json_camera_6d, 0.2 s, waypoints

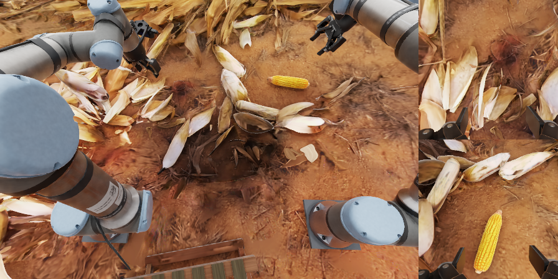R 458 -401 873, -49 42 76, -11 -90 43, 87. L -249 -275 827, 11 28 95, 90 37 -22, 80. Camera 1047, -3 -43 -90
{"right": {"position": [0.458, -0.401, 0.873], "rotation": [-0.862, -0.127, -0.490, -0.112, -0.896, 0.429], "gripper": 0.087}, "left": {"position": [-0.249, -0.275, 0.827], "rotation": [0.417, -0.884, 0.213, 0.902, 0.373, -0.216], "gripper": 0.080}}

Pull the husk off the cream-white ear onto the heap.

{"right": {"position": [0.458, -0.401, 0.873], "rotation": [-0.862, -0.127, -0.491, -0.113, -0.896, 0.429], "gripper": 0.088}, "left": {"position": [-0.135, -0.255, 0.819], "rotation": [0.036, -0.965, 0.259, 0.998, 0.023, -0.054], "gripper": 0.080}}
